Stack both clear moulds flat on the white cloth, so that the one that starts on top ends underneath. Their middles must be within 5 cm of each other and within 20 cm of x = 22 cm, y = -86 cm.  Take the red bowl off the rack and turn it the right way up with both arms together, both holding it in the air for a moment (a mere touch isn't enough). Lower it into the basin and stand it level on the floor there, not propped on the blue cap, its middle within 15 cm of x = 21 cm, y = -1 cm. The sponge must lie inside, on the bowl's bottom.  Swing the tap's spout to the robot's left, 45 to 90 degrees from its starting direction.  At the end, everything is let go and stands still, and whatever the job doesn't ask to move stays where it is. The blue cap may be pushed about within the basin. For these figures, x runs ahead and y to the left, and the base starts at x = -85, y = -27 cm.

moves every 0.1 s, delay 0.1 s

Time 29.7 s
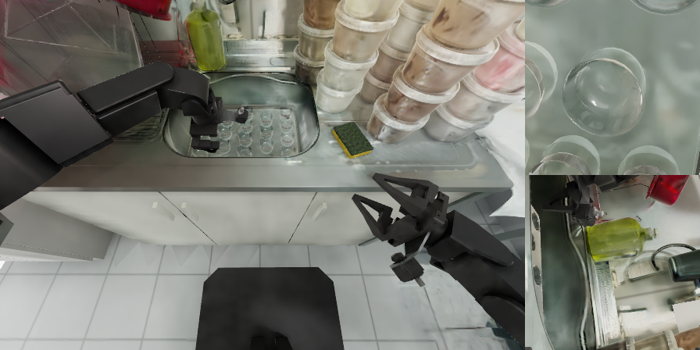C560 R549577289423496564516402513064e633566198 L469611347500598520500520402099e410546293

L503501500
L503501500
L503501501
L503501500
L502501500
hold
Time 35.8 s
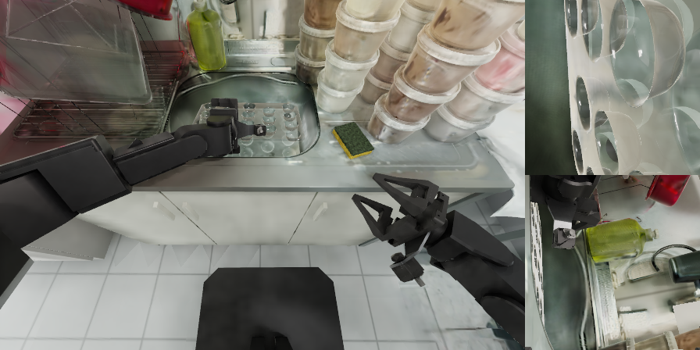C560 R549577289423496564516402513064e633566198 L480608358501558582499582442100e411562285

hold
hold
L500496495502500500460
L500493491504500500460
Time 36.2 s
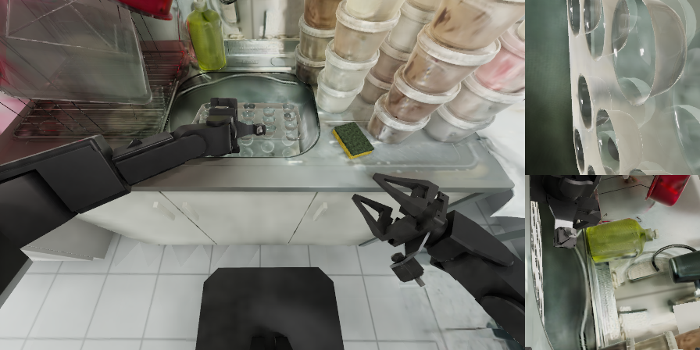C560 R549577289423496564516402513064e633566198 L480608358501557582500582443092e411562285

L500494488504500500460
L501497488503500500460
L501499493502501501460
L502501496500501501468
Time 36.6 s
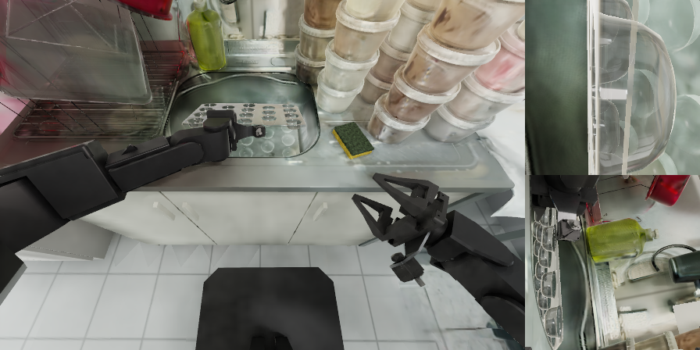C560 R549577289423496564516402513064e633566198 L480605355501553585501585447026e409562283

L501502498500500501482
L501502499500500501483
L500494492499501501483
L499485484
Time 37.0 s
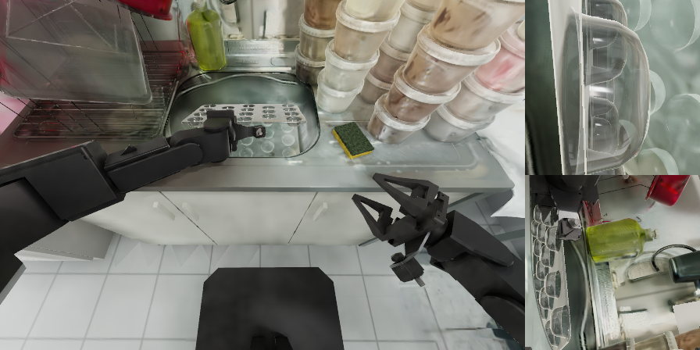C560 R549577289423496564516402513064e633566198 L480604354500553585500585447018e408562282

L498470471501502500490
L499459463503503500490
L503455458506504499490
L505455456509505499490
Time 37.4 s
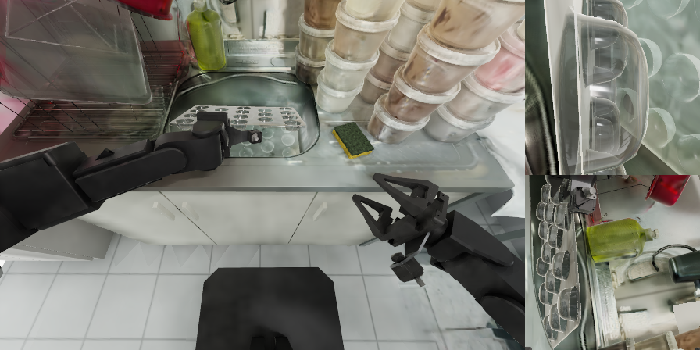C560 R549577289423496564516402513064e633567198 L477594343499552585497585448018e403559279

R494497509502498501500 L505458455511506500490
R487494518503497502500 L503464452510507500490e485503480
R479489529504497502500 L504471460509511499490e483500479
R474490533503497503500 L503474469508513498490
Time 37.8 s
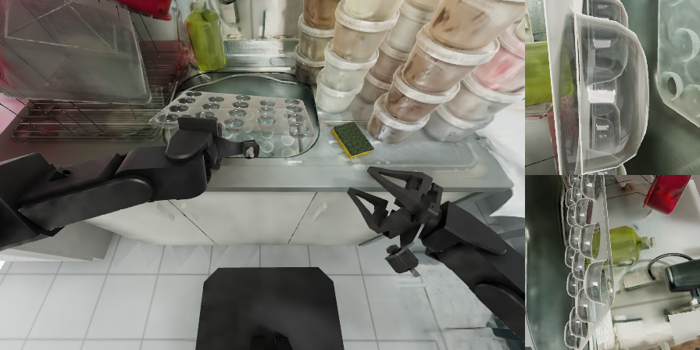C560 R546576293421495561515402511064e632570203 L478579327506540592492592461018e396556273

R472491530502497504500 L498476486509515499490
R474494526501499503500 L500482494509519499490
R476498521 L497486502509520500490
R476498520 L496489505508521500490
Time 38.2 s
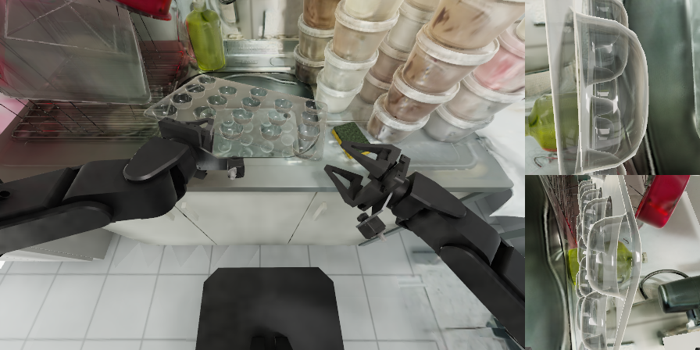C560 R534572304419492559517402509064e625581218 L480570320536527590487596477018e386549264

R478499518 L494491508508517500490
R480499516 L492496510507513501490
R486501511 L494499509504509501490
R491501508 L494500508503504502490
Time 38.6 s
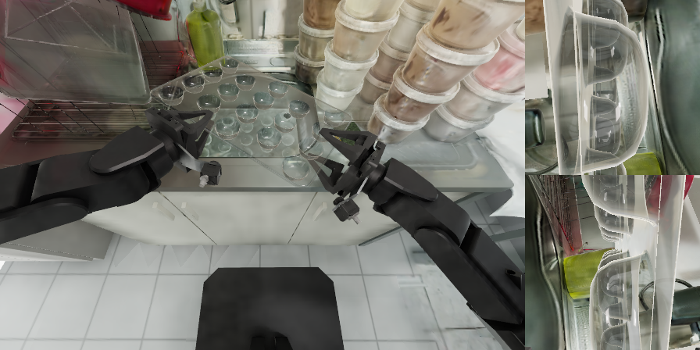C560 R528571309419491559517402509064e620586225 L480566321556518581485598489018e381541259

R496502505 L496500506
R497502504 L497501504
R498502503 L497501504
R498502503 L497501504
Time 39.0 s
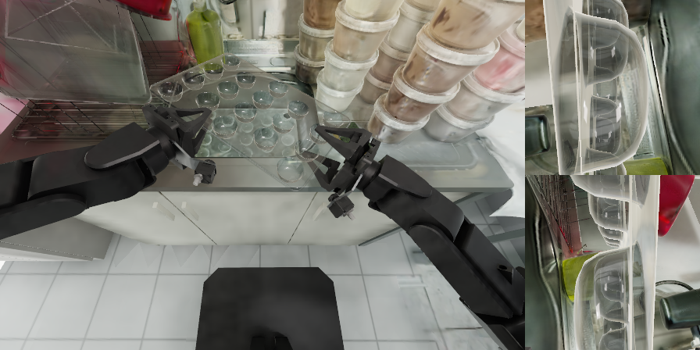C560 R527571310419491558517402509064e619587226 L480565321558517580483598491018e380540258

R498502503 L497501504
R498502503 L498501503
R499501502
hold
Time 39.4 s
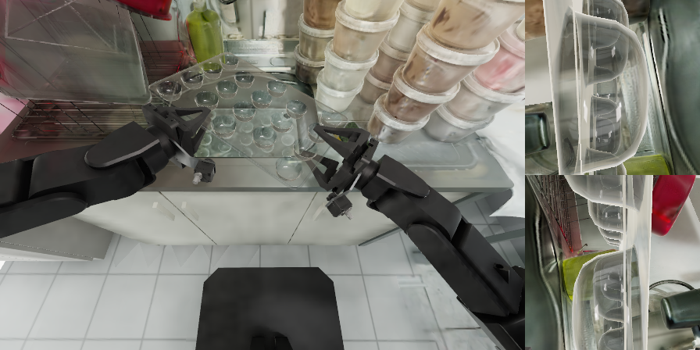C560 R526571310420491559518402509064e618588227 L479566322557517580483598491018e380540258

hold
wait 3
R500500500500500500460
R500500500500500500460
R500500500500500500460
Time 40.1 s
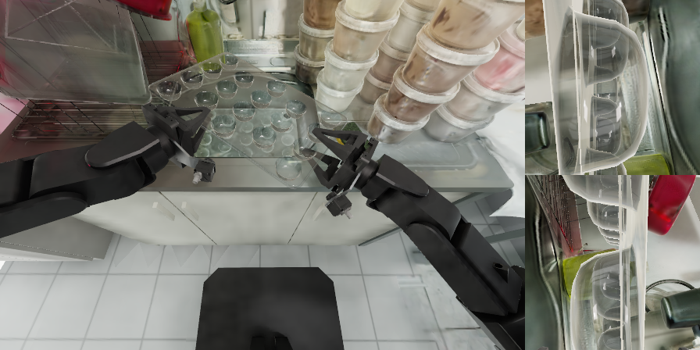C560 R526571310420491559518402509030e618588227 L479566323557517580483598491018e380540258

R500500500500500500470
R500499500500500500483 L500501500500500500484
R500499500500500500484 L500501500500500500485
R500499500501500500484 L500502499499500500485
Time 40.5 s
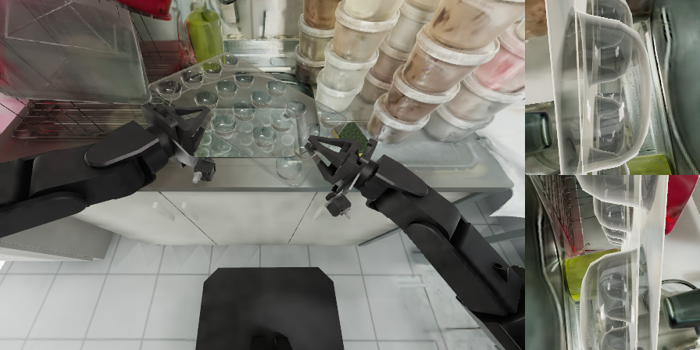C560 R526572310420492559517402510016e618588227 L479565323557517580483598492016e380540258

R500499500501500500484
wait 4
L500500500500500500540
L500500500500500500540
R500500500500500500483 L500500500500500500540
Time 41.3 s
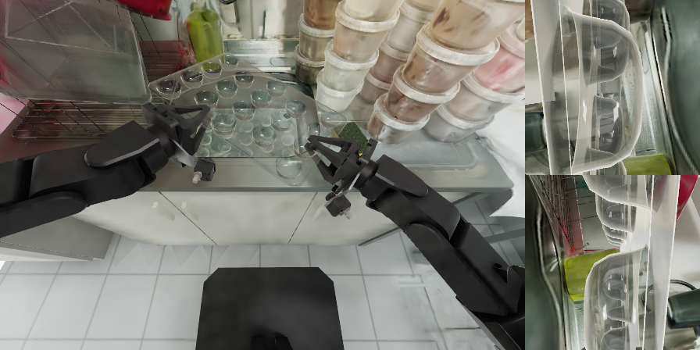C560 R526572310420491559517402509017e618588227 L479565323557517580483598492033e380540258

R500500500500500500483 L500500500500500500540
R500500500500500500483 L500500500500500500540
L500500500500500500529
L500500500500500500512
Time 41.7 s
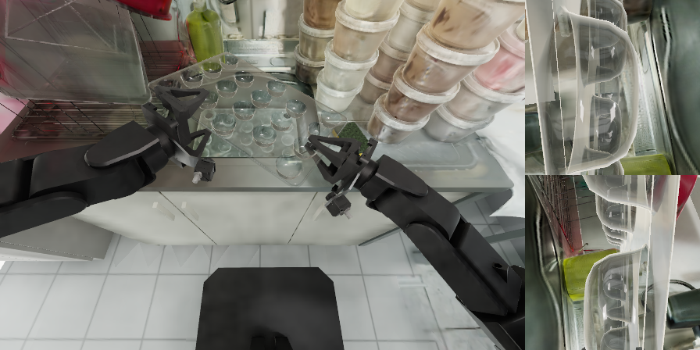C560 R526572310420491559517402509017e618588227 L479565323557517580483598491092e380540258

hold
hold
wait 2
R500500499 L493498490
R500499499 L486496480
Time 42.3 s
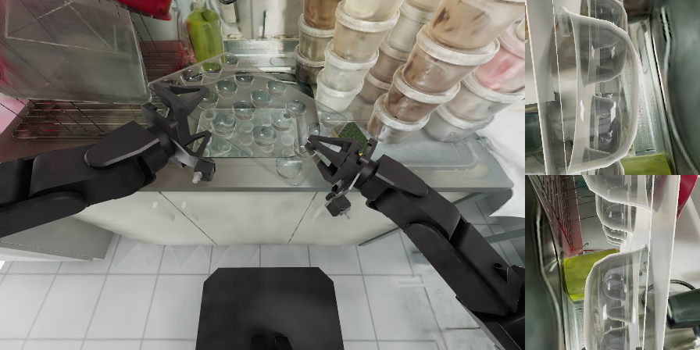C560 R526572310420491559517402509017e618588227 L478565323557517581483598491099e379539257

R504491495503501504490 L480495469
R507482491507502507490 L481494463
R512470482512503511490 L485497470498501500500
R514461474516504514490 L490499480496499501500
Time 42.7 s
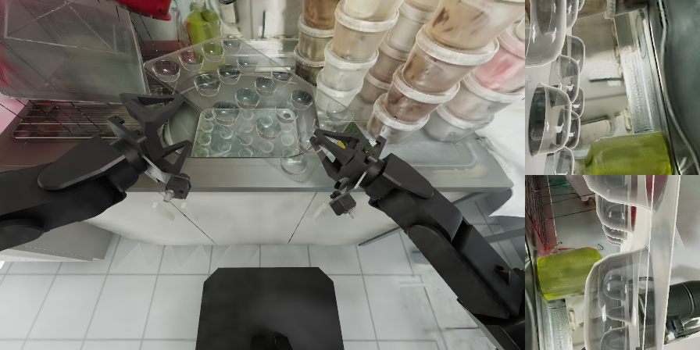C560 R529564308423477559526404498017e617588223 L468563312555518581482598491099e374531248

R518452471519505516490 L498503498491495501500
R520449471520505517490 L504507510486491502500
R528453472519509515490 L510502525486488503500
R535457474518512513490 L515501532483487502500
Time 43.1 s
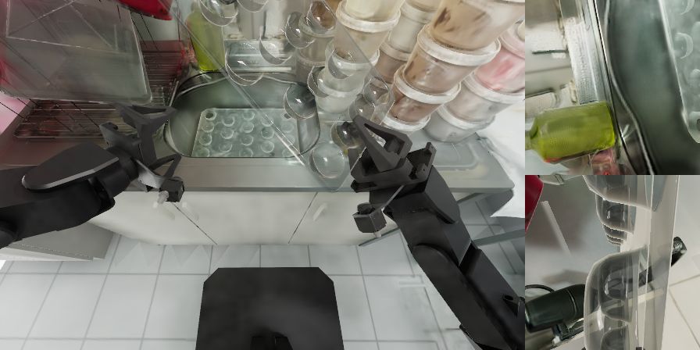C560 R536546299435448555544415472017e614590214 L465569313543537582480593469099e374529249

R546464477517515509490 L514502536483486503500
R553468480517518507490 L508505542482483504500
R558473481516521505490 L507508544481483504500
R559474482515522505490 L507508545481482505500
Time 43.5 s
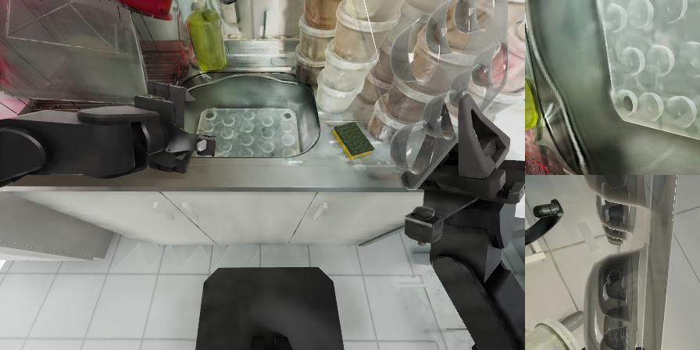C560 R556531291456426551545433441017e612590204 L469574323523564573485576437099e383535267

R561478484513522505490 L504514542481483505500
R562481486511521505490 L505519538481486504500
R566493492506520505490 L501531530482489504500
R568501496502519504490 L501537527485493504500
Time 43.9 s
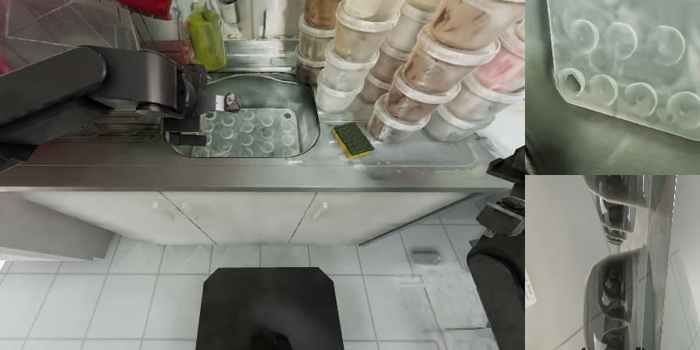C560 R583521283479412543527452416017e611587195 L471581338504585553497553415099e396537283

R570510501497518503490 L500546518485496502500
R570513503495517502490 L499549516487497501500
R571515504494517502490 L498551512486498501500e520506515
R572515503495518503490 L499556509485498502500e523508516
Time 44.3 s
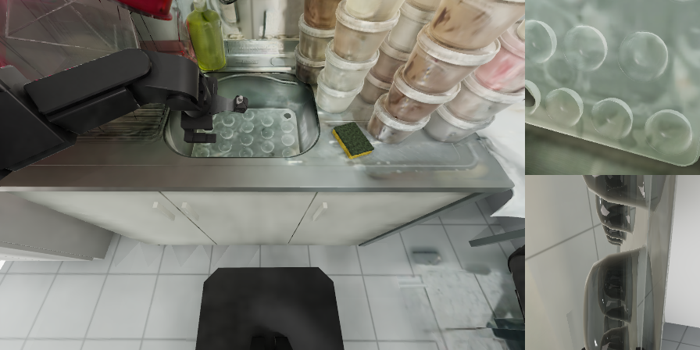C560 R607523283493412548512452413017e612584190 L471596343502592538499538408099e402540289

R572514503495518503490 L498549511488499503500
R573513503495517503490 L500540512490498501500
R570514503494515502490 L498529508493498501500
R568516504494513501490 L498522504494498501500
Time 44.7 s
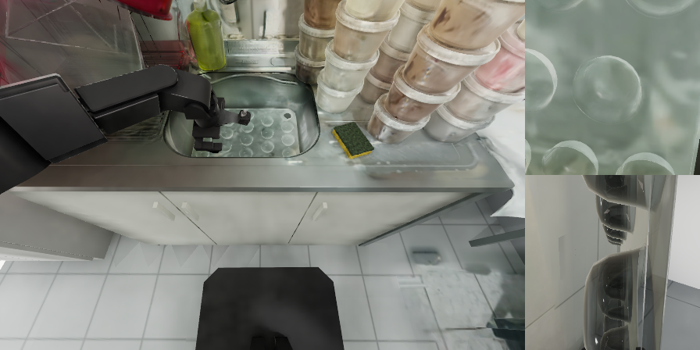C560 R634529284510415552495447415017e615581188 L471612347501597524499524403099e409542294

R560520506492507500490 L500512501497500501500
R556523509491503500490 L503507500
R548527512489499499490 L504504499
R545531512488496499490 L504503499
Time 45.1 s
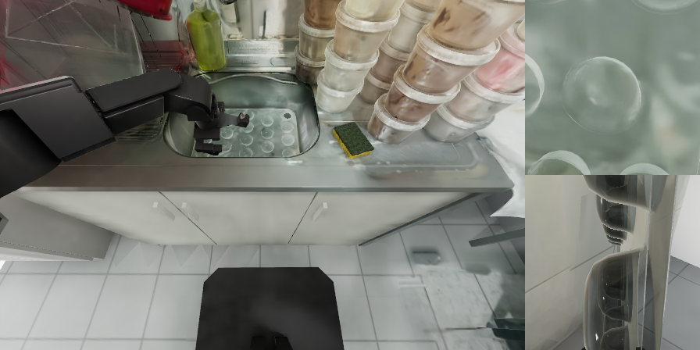C560 R655537286514421559490439421017e621576190 L470615348501598520500520402099e411543295

R540533514486495499490 L504503499
R538535516484495499490 L504503499
R529539519481495500490 L503503499
R523541522478496500490 L500502499
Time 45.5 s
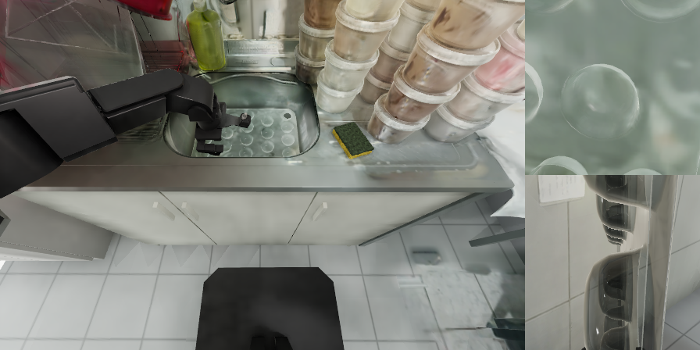C560 R669550292507433574496426433017e628570193 L471616348501598520499520402099e412543295

R511544525474495499490 L499502500
R506547526472495499490
R503546524472495499490
R503545523473496499490
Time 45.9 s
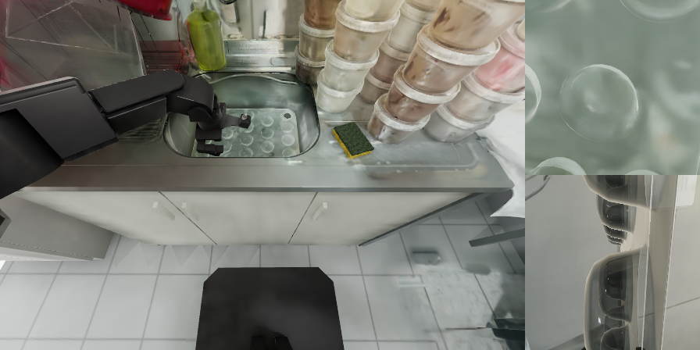C560 R672568302502462592501408462017e635562197 L471616348500598520499520402099e412543295

R503538522476498499490
R504533520479499498490
R503528516483499498490
R504525513487500498490
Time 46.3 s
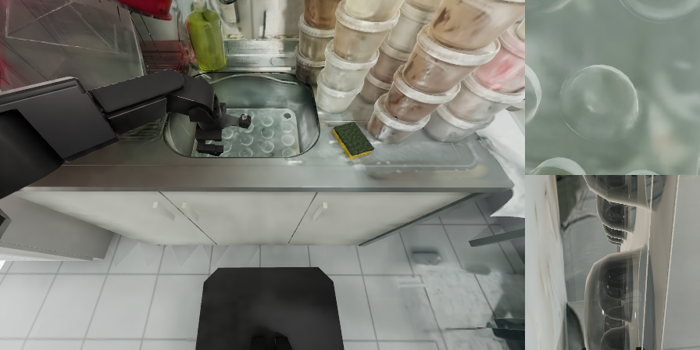C560 R672585310499494600502400494017e640556201 L471616348500598520499520402099e412543296

R504517509492500498490
R505514505495500499490
R505509502497501499490
R504505501
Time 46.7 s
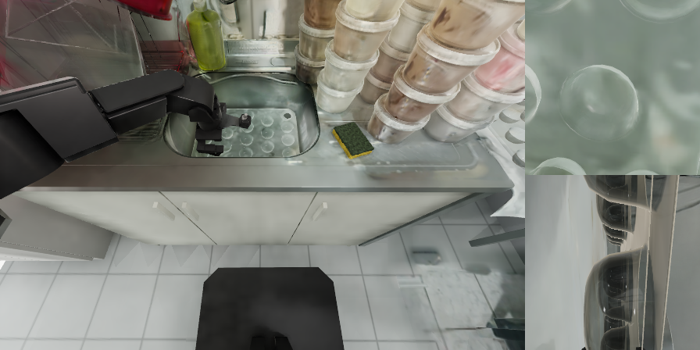C560 R673592313499504600502400504017e642555205 L471616348500598520499520402099e412543296

R503502500
R503501500
R503501500
R503501499
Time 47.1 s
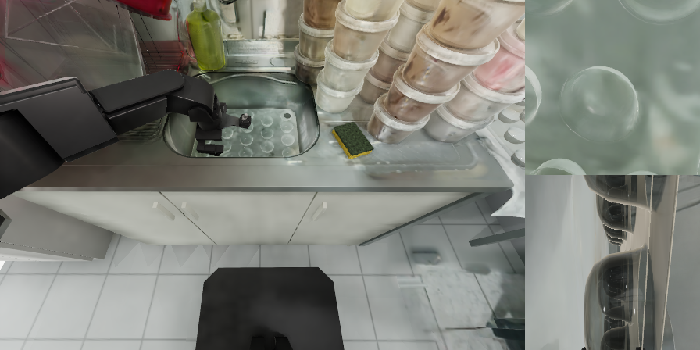C560 R673592314499504600501400504017e642555206 L471616348500598520499520402099e412543296

R503501500
R503502499
R503502499
R502502499
R502501499
R502501499
R502501499
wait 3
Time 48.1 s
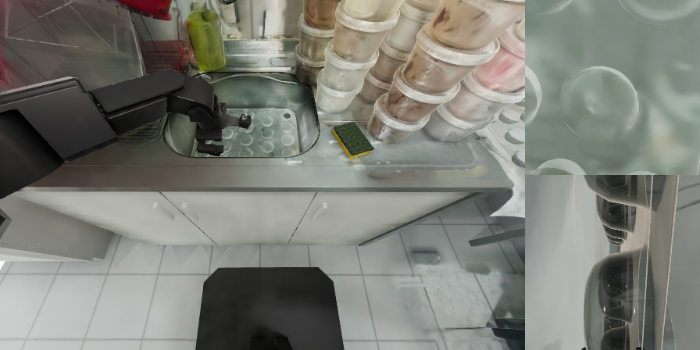C560 R674593313500504600501400504017e642554206 L471616348500598520499520402099e412544296

R499494501493499500538 L500511497498499500500
R499487503487499500538 L500522494497499500500
R498486504482498499531 L499528492497500501500
R494492504481498500511 L498527493497500501500
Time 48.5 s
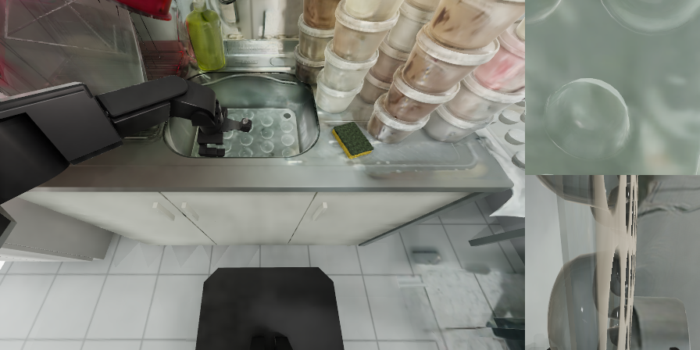C560 R676591314501519598501402519048e645546206 L471621346501598518499518402099e413546295

R488492505481497500500 L499518500501499500500
R488492505482496500500 L499513504504499500500
R488495499485496501500 L500502508513499500500
R490496493487498501500 L500494513522500500500
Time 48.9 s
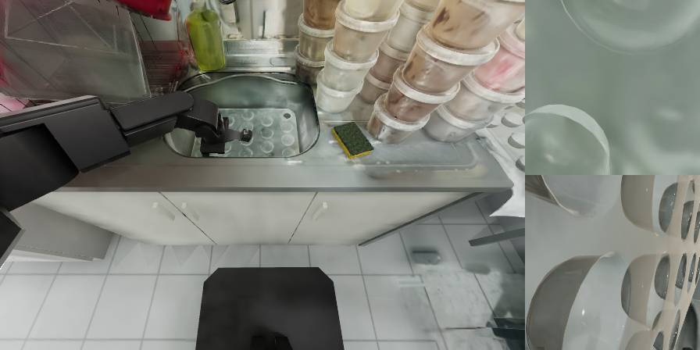C560 R676592313501549587500413549054e650529208 L470629349497596527501527404099e414550294

R491498484493498501500 L508489507520503497500
R490496480 L503491507516501498500
R491496471505499501500 L501492509514500498500
R492500460507500502500 L501494507512500498500
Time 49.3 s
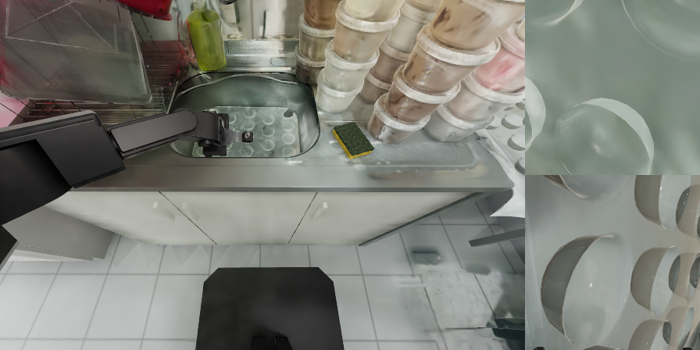C560 R676590305501554584498416554054e648526202 L472626353500586550498550414100e411553291

R470496465511497503500 L499488506510500499500
R449489474513494502500 L501482505509499499500
R433485480515491503500 L505478505508499499500e495502495
R433483480515492503500 L507473507508499499500e497501497
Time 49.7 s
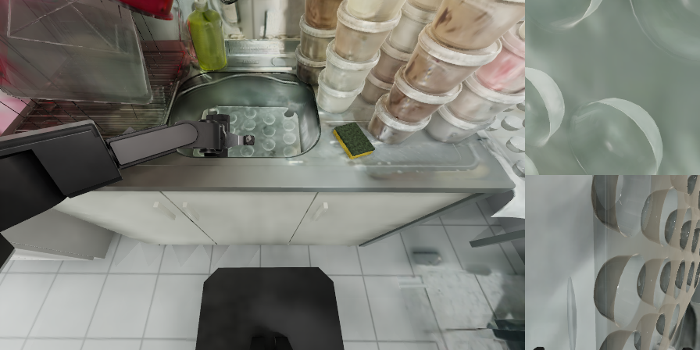C560 R663588293496540592498408540054e641533184 L473624353500581559497559419100e410554289

R440486481513493502500 L510479510505499498500
R446487482511493502500 L513484512503500498500
R461490488508495502500 L512487514503499498500
R472492492505496502500 L516487515505499498500
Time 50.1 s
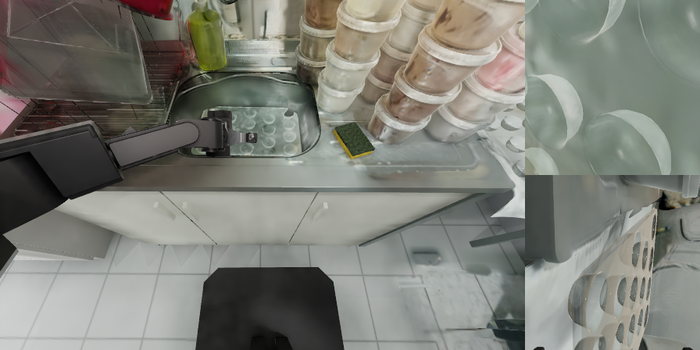C560 R648584286490527596497404527054e634538173 L475621354500579561498561421100e411555289

R483496496502497501500 L511487513509499499500
R489497498 L507486511512499499500
R492498498 L503485506515499498500
R492498499 L504485500516501498500
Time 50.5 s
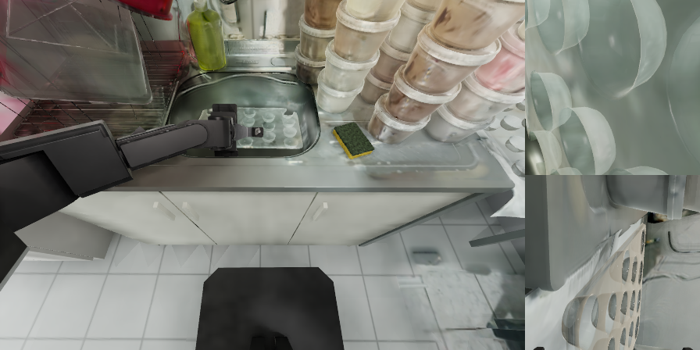C560 R644584285488525596497403525054e632539171 L478616359499569572499572431100e413557290

R492498499 L504493494508501499500
R492498499 L501498495
R494499498 L499497500
R497500498 L499496500
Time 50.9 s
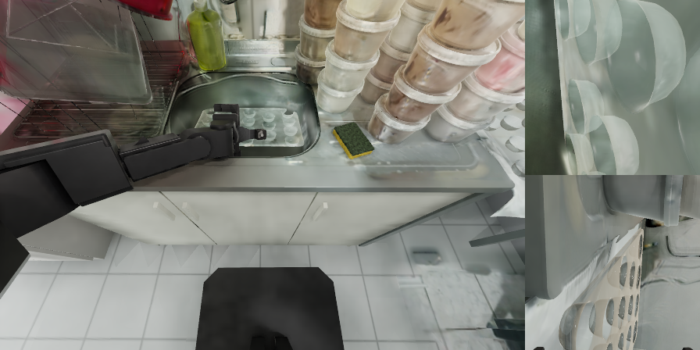C560 R642583285487524596497403524054e632539171 L481614358500561579499579439100e413559289

L499496500
L499496500
L499497500
L498498500
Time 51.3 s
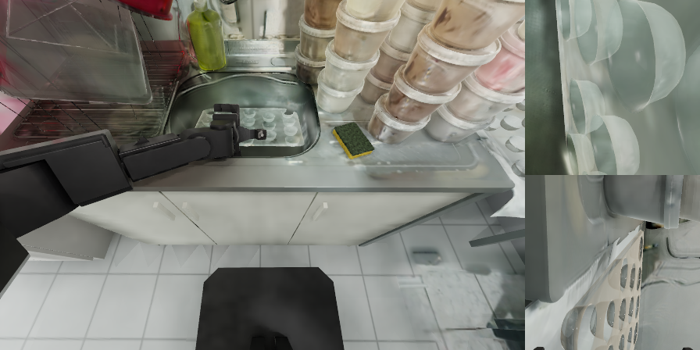C560 R642583285487524596497403524054e632539170 L481614358500561579499579439100e413559289

L499499501
hold
hold
hold
R489499501501498501510 L500494497502500499460
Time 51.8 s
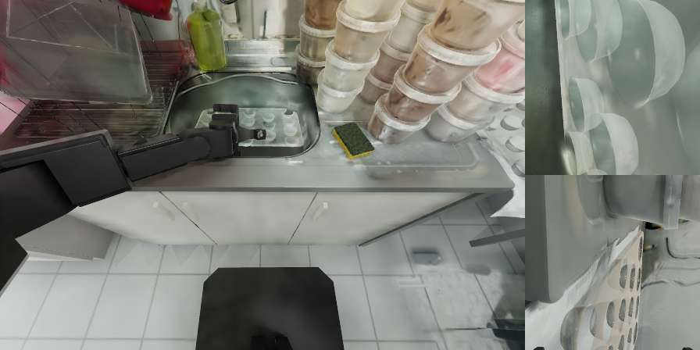C560 R642583285487524596497403524054e632539170 L480614358500562579499579438100e413558288

R477499502502495502510 L500488493504500500460
R457498503502491504507 L501487491504501500460
R446497505502489506500 L502488493504502500460
R439495506503487506500 L501494496502501500460
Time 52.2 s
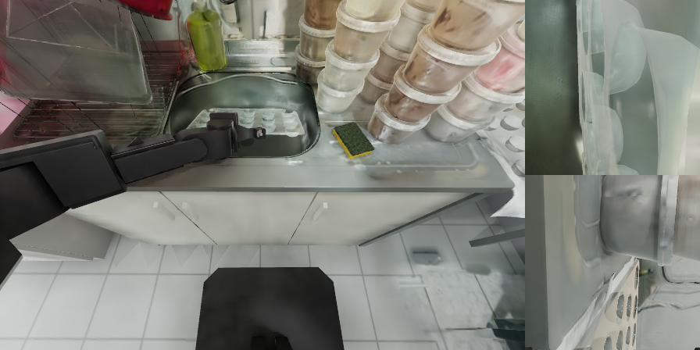C560 R631583285479522595498403522064e631540170 L480610356500558581500581442041e411558288

R439495506504486506500 L500498498501500500467
R440493507505487507500 L500501499500500500482
R441493508504487506500 L500502499500500501482
R440493507504487506500 L500492492501501501483
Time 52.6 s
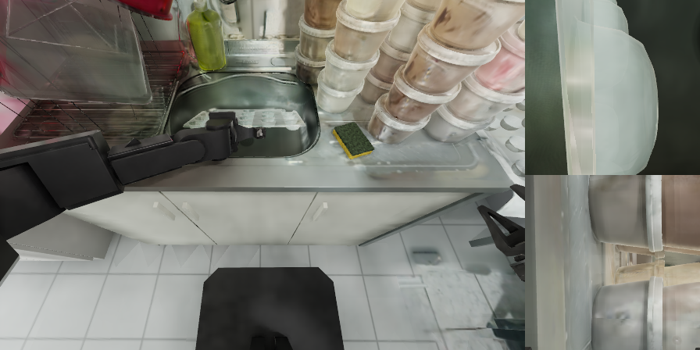C560 R608582286460517590502402519064e632543172 L480608356501557582500582443018e410557287

R440493507504487506500 L499481485
R440493507504487506500 L499465473504502500490
R440493507504486506500 L500455466506502500490
R441492507504486506500 L504450460508504499490
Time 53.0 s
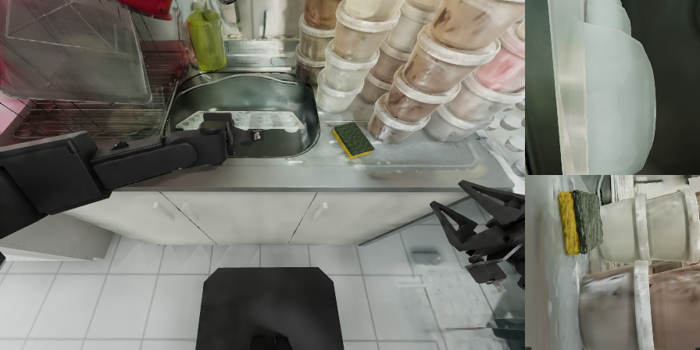C560 R582581288443508581508402516064e632552179 L478600346498556583498583444018e405555284

R442492507504487506500 L505449458510506499490
R442491508504487506500 L504452455511506499490e482498482
R443491508504487506500 L503456453512506500490e484502481
R447489514505488506500 L505465458510510498490
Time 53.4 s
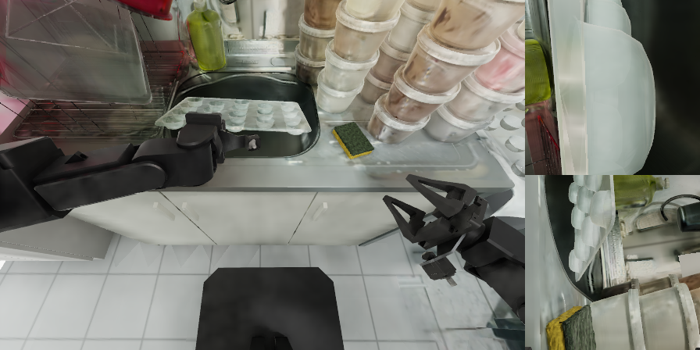C560 R562579290430502571512402514064e632562189 L477583332501544590494590456018e398552279

R450488519505489506500 L504469465510513499490
R458486526505492504500 L499475480510516500490
R464487527504494503500 L501483489508520499490
R471490526503497502500 L496486499509520500490
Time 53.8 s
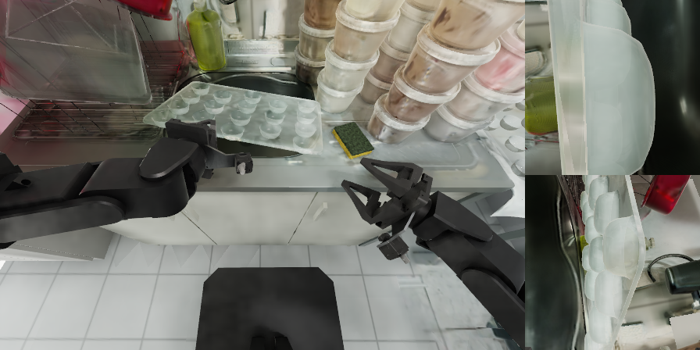C560 R543575297421494561516402511064e627577204 L480572321522532592489595470018e391548272

R475495524 L496486505509521499490
R478500522 L494490507508518500490
R479500521 L492494510508514501490
R481500520 L493497510505509501490
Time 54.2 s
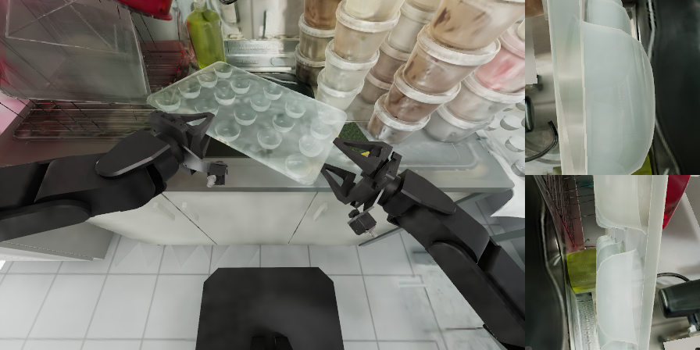C560 R533572304420491559518402509064e620585216 L481566320552520583485598486018e382539263

R483500518 L493499509503505502490
R489501514 L496499506502502501490
R493502510 L496499505e499503497
R498504507 L497500504e500504497
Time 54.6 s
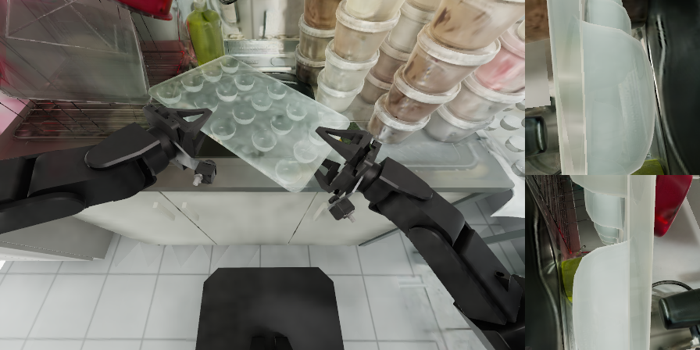C560 R526571309420491559518402509064e615590223 L480566322558518579483598490018e380536261

R500503506 L498500503
R501503505 L498500503
R501503505 L499500503
R501503505
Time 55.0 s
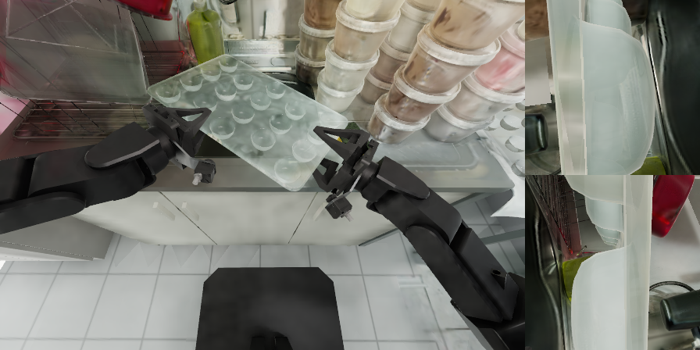C560 R526571309420491559518402509064e615590224 L479566322558518580483598490018e380536261

R501503505
R501502503
R500501502
hold
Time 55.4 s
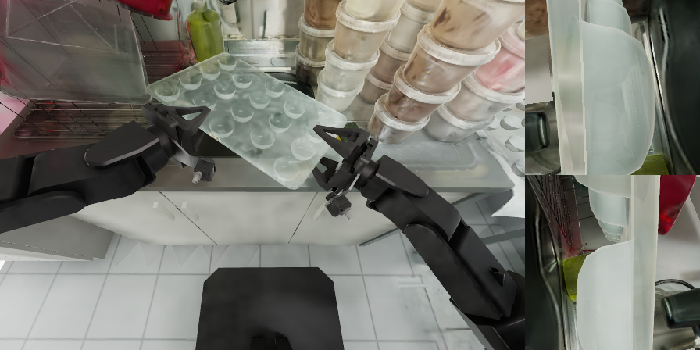C560 R526572310420491559518402509064e615590225 L479565322557517580483598491018e380536261

hold
hold
hold
hold
R500501500500500500460
